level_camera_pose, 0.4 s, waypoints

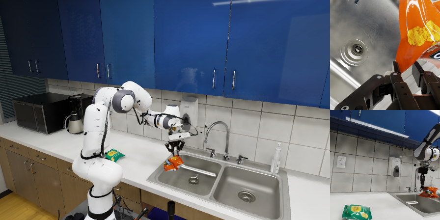R 71 685 1220, 8 100 0, -96 7 -27, 25. Camera 837, 0 29 96, 100 0 0
R518671555508600500404507473025

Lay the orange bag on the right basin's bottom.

R557673542510599504401510493025
